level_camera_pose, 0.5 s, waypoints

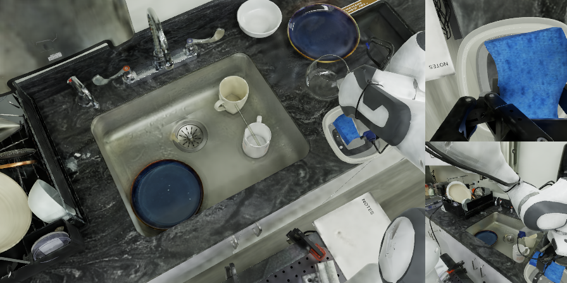R 379 900 418, -4 100 0, -24 -1 97, 64. Camera 999, 0 92 38, 100 0 0
R595725355496600500476499597064

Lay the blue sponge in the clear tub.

R598726356500600500480500598024
